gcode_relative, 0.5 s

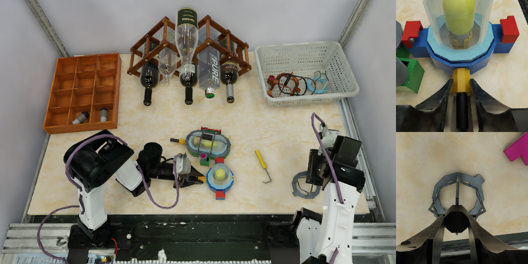R 167 -362 90, 51 -7 -86, -14 -99 0, 28. L 187 -7 18, -3 -97 -22, -100 4 -1, 20. Camera -153 -37 957, 48 4 -87, 0 -100 -4

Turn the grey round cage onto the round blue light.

T1 G91 G1 X0.5 Y22.0 Z67.8 A-0.3 B0.4 C6.7 S0.0
T2 G91 G1 X0.0 Y0.2 Z0.0 A0.0 B0.0 C0.0 S0.0
